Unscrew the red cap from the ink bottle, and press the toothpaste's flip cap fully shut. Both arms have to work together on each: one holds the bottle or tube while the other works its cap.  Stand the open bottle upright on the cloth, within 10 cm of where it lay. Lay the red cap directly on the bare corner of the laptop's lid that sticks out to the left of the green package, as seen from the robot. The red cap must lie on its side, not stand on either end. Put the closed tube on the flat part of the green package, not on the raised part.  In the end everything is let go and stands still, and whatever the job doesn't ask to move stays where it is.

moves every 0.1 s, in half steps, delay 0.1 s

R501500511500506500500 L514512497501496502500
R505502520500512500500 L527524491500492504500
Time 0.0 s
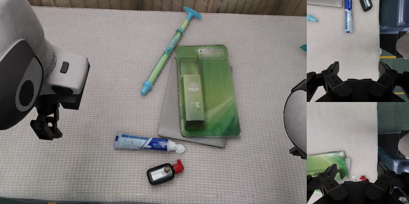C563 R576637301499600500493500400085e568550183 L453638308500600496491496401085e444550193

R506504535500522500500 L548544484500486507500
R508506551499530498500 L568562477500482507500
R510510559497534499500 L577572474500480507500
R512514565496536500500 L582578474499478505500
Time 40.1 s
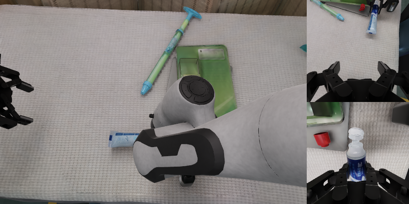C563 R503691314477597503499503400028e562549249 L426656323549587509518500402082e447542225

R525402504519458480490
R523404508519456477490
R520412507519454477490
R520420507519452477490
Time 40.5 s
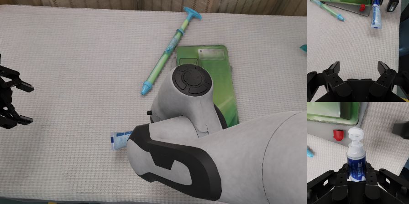C563 R505679315484598508523511403028e558545234 L426656323549587509518500402082e447542225

R520426507521450476490
R520432507520450475490
R519436505520450475490 L518496508495502503460
R518438503520450475490 L534494515491504505460
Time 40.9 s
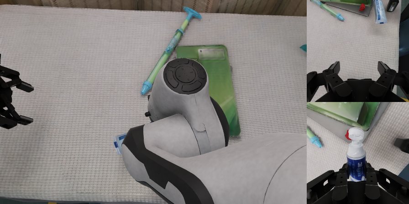C563 R506673317490599513544516411028e556544225 L426656323549587509518500402081e447542225

R520444502518454476490 L559488526483508510460
R522448501519460477490 L576480537477508513460
R523454500518464478490 L584474546474508515460
R525460499516466479490 L589470551471508514460
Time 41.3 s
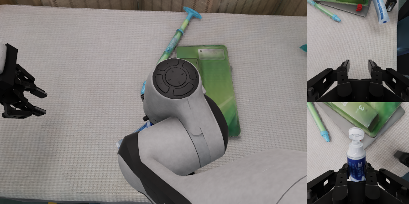C563 R506667318494598520563519425028e555544220 L434655325545589502514496401036e448542226

R524462498516466479490 L586474550469508513470
R525464499516466479490 L584476551469508513486
R523466500519466480490 L584480554469508513500
R523466500519466480490 L584480554467508514500
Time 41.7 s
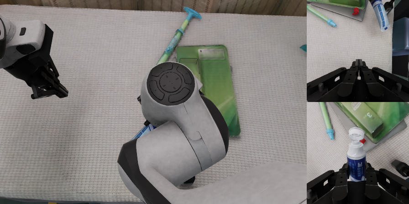C563 R507665318497597524576518438028e555544216 L447651330537592489509485401001e448542231

R522466501520466482490 L584480554467508514500
R521468500520466482490 L586478554467508514499
R522470501521466481490 L587478556467506514499
R522470501521466481490 L587476556467506514499
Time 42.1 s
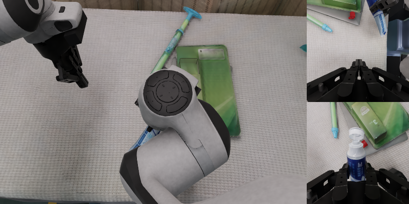C563 R507663319499596529586516452028e555544213 L460648336529592475504473404001e448543241

R522472501521468481490 L587476556469506513499
R522472501520468482490 L587476556469508515499
R520472502520468482490 L586476557469508515499
R520472502521466481490 L589474555468508516499
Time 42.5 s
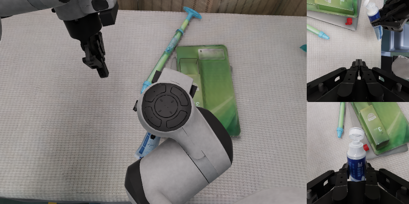C563 R507662319500594535594513468028e554544211 L472645342521590462501461408001e447547254

R520472502521466481490 L591474554468506516499
R522474501521466481490 L591474554470506517499
R522474501520470482490 L593480546472506516499
R523472503518472483490 L594486536474506515499
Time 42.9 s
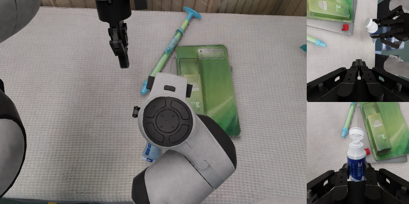C563 R507662319499591542599508487028e554544209 L487642348510585448499448415001e449555271

R523472503517476486490 L589488527477504513499
R521472504515482487490 L569490520483502510499
R520474502515486489490 L556490514486500508499
R520474502513490490490 L545488506489500509499
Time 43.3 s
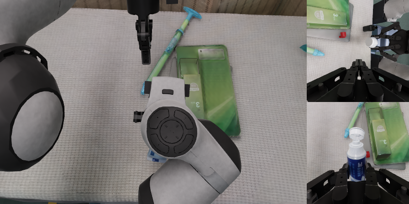C563 R507662319498589545600505496028e554545208 L498643350505581441499441419001e453562281

R520474502511492491490 L539486503491498508499
R521474504511494491490 L535486501492498507499
R519474505511494491490 L532486500494498506499
R519474505511496491490 L527486498494498506499
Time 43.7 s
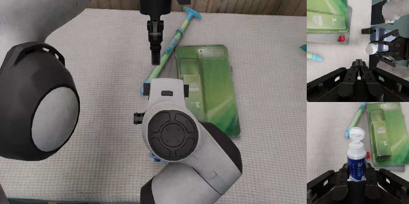C563 R507661319497589546600503500028e554545207 L504644349503579438499438421001e456566285

R518476503510498494490 L519486501496498505499
R515480503509498495490 L517486502496498505499
R511486503505500497490 L519486501494498506499
R504494502 L521486500494498506499
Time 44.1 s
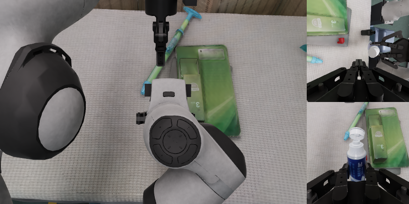C563 R510659319499587549600500501028e554545204 L507644349502578438499438422001e457567285

L521488500494498506499
R496504500 L515488503496498505499
R496506500 L510486501496496505499
R496506500 L505484504498496504499
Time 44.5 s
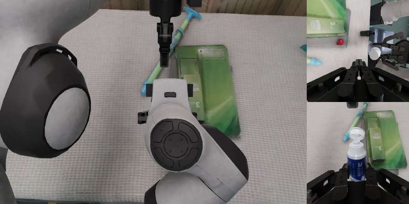C563 R510658320500586551600500501028e554546202 L509644348501577437499437423001e458568286

R496506500 L504484502
R496506500 L504484502
R496506500 L504484502
R496506500 L502486503
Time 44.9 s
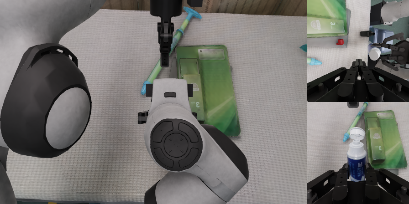C563 R510658320500586551600500501028e554546202 L509644348501577437500437423001e459569287

R496506500 L502490503
R496506500 L499496503
R496504500
R495502503
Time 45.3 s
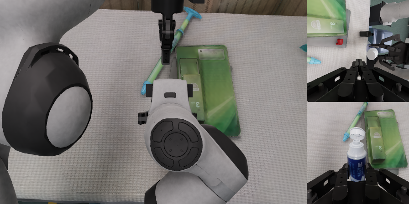C563 R510658319500587550600500501028e554546202 L509642349501577436502436423001e459569287

R495500503
R496496505
R498496504
R499498503
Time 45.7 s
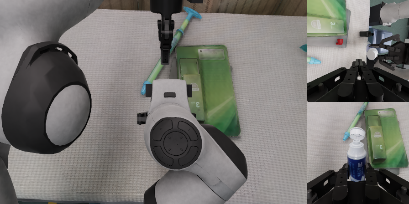C563 R510659319499587550600500501027e554546203 L509643349501577436502436423001e458570288

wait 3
L499512487
L499522475
L498538457
L498552444
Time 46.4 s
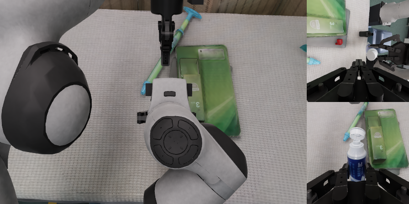C563 R510658320499587550600500501027e554545203 L509644348501576435501435424001e458569287

L497530435
L494502430
L495474431
L496456433504498495499
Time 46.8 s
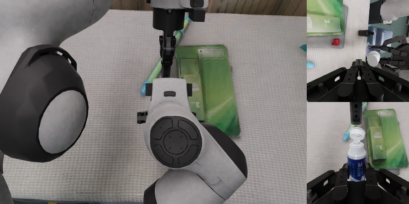C563 R510658320499587550600500501027e554545203 L510649341498575434502434425001e458566284

L498460436503496494499
L499468438502496492499
L501492442501494490499
L502510443499494491499
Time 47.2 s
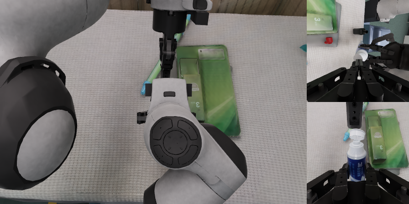C563 R510658320499587550600500501028e554546203 L509643335496576436502436423001e458560278

L503526445499494491499
L504534447499496491499
R498496501 L504536451501496490499
R498496501 L503530457500496488499
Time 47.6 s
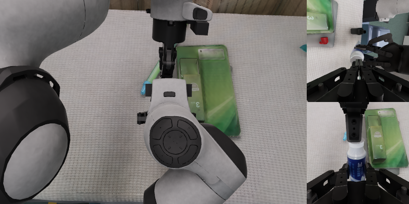C563 R510659319500587549600500501028e554545204 L509645330496576436503436424001e457557274

R497488506 L502522460500496488499
R498484508 L502518464499496489499
R497482511 L503508473497496490499
R497482511 L503498482497498490499
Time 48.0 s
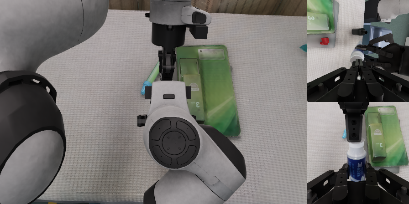C563 R510660318500588548600499501028e554545204 L509646329497578437503437422001e457556272

R497482511 L503480501495498491499
R499484510 L502462520495498491499
R500486507 L504450532495498491499
R504496500 L506446543495498491499
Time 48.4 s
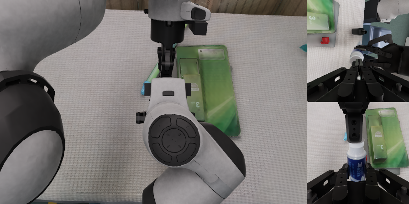C563 R509658320499587549600501501028e554545204 L508643330497578437503437422001e457556272

R510508490 L508460542495498491499
R510514485 L507474537495498491499
R510514485 L508492526496498493499
R509512488 L509502516494498494499
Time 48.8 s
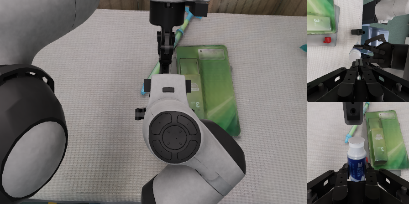C563 R509657321499587550600501501028e554545204 L508636336499578437502437422001e457558275

R506506490 L507504508495498496499
R500502493 L507504505
R498498497 L506502503
R496498498 L506500503
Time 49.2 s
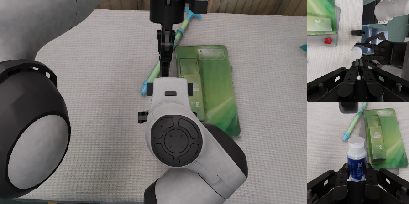C563 R510658320500587550600500501028e554545203 L509636336499577436502436423001e457559276

R496498500 L506500503
R497500499 L507500500
L509500499
L508500498
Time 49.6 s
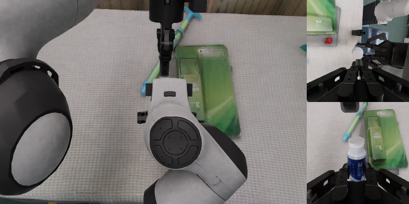C563 R510658320500587550600500501027e554546203 L509637337500577436502436423001e457559277

L503500498
hold
hold
hold
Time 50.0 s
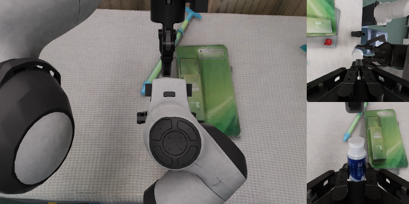C563 R510658320500587550600500501027e554546203 L509637337501576435502435424001e457560277

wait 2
R508504509493500500490 L484490500507500500499
R517508518487500501490 L469482499512498500499
R531514530475498501490 L445468497523494503499
R540522542463498500490 L423456494532490504499
R533526546461496500490 L417456488535490505499
